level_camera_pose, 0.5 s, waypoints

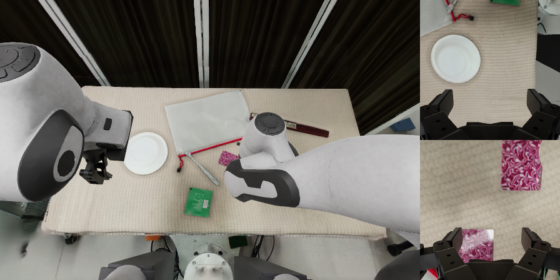R 146 785 230, -1 100 -3, -37 -3 -93, 70. L -218 523 176, -2 100 1, -6 1 -100, 85. Camera 835, 3 92 39, 100 -3 0
R537696307499600497463497407070 L445631294498600501494501400085

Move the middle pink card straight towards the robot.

R527696318500600497463498407070
